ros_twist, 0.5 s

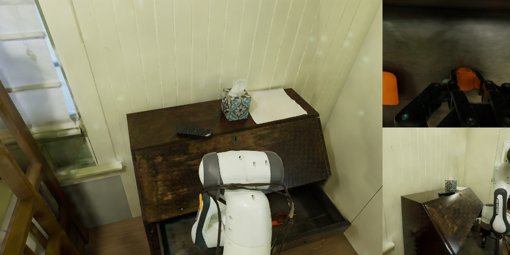R 340 -7 -102, 0 0 -100, -23 97 0, 31. Camera -173 157 1074, 75 -5 -66, -7 -100 1

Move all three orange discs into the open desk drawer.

twist: {linear: {x: -0.002, y: 0.000, z: 0.019}, angular: {x: 0.00, y: -0.01, z: -0.01}}
gripper: {position: 0.051}
